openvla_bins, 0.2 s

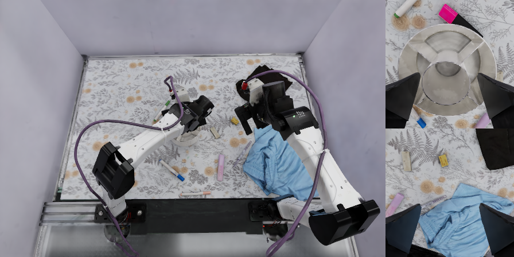R 227 -39 770, -18 -19 96, 86 -51 6, 93. L -35 -19 863, -20 -18 96, 94 -33 13, 93. Camera 896, -1 -37 -93

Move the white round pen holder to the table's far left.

128 128 128 128 128 128 255 128 128 128 128 128 128 146
